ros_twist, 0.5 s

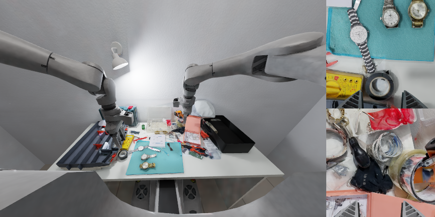R 352 -150 138, 28 -8 -96, 93 -23 29, 51. L 129 269 139, 0 0 -100, -100 -4 0, 48. Base. Camera -238 24 585, 86 0 -50, 0 -100 0

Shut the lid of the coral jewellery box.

right_twist: {linear: {x: 0.068, y: -0.067, z: 0.015}, angular: {x: 0.00, y: -0.04, z: -0.05}}
right_gripper: {position: 0.052}
left_twist: {linear: {x: 0.000, y: 0.000, z: 0.000}, angular: {x: 0.00, y: 0.00, z: 0.00}}
left_gripper: {position: 0.049}
cmd_vel: {linear: {x: 0.000, y: 0.000}, angular: {z: 0.000}}
